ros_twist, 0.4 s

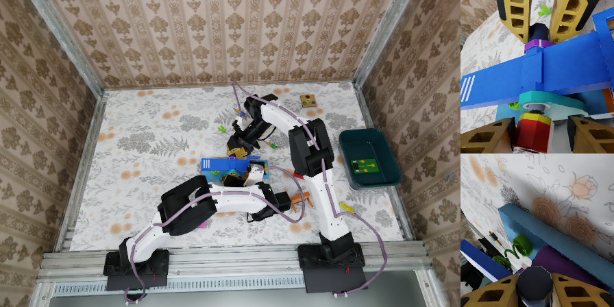R 358 -9 65, -36 66 -66, -2 -71 -71, 22. L 259 -14 65, 82 37 -44, 5 -81 -59, 40. Camera -138 -9 939, 49 1 -87, -3 -100 -2

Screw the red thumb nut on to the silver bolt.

right_twist: {linear: {x: -0.002, y: 0.000, z: 0.000}, angular: {x: 0.00, y: 0.07, z: -0.04}}
right_gripper: {position: 0.018}
left_twist: {linear: {x: -0.003, y: 0.001, z: 0.004}, angular: {x: -0.43, y: -0.03, z: 0.00}}
left_gripper: {position: 0.039}
